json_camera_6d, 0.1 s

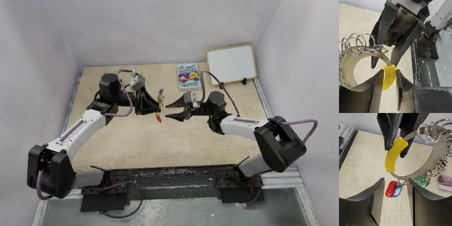R -5 -8 760, -100 -1 -5, -1 -96 27, 36. L -46 -25 722, 99 2 12, 7 69 -72, 19. Camera 879, -1 -52 -86
{"right": {"position": [-0.005, -0.008, 0.760], "rotation": [0.047, -0.267, -0.963, -0.006, -0.964, 0.267], "gripper": 0.036}, "left": {"position": [-0.046, -0.025, 0.722], "rotation": [0.100, -0.721, -0.685, 0.071, 0.692, -0.718], "gripper": 0.019}}

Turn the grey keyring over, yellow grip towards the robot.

{"right": {"position": [0.032, -0.006, 0.763], "rotation": [0.048, -0.284, -0.958, -0.021, -0.959, 0.284], "gripper": 0.036}, "left": {"position": [-0.064, -0.023, 0.733], "rotation": [0.255, -0.706, -0.660, 0.114, 0.700, -0.705], "gripper": 0.000}}
